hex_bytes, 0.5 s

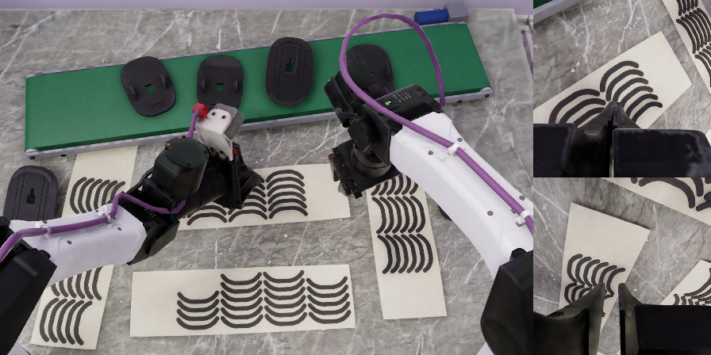R 139 761 321, 12 97 19, 38 13 -91, 15. L -2 799 343, 65 46 61, 76 -43 -48, 0. Camera 863, 2 92 39, 100 -2 0

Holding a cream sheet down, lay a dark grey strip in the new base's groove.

6157958D06D36A7A24D64800800800800800800FFF
